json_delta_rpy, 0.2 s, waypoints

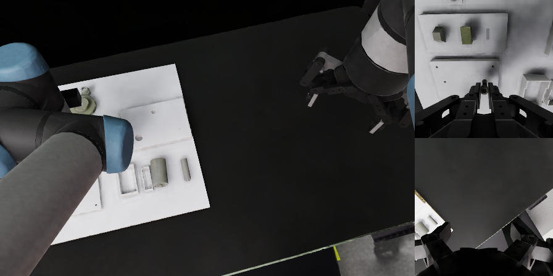R 334 -251 306, 1 1 -100, -67 -74 -2, 85. L 452 194 54, -26 1 -97, -3 -100 0, 11. Camera 149 4 760, 40 -11 -91, -26 -96 0

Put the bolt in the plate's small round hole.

{"left": {"position": {"x": 2.4, "y": 0.0, "z": -1.6}, "rotation": {"roll": 0.0, "pitch": -0.1, "yaw": 0.0}, "grip": 0.00}}
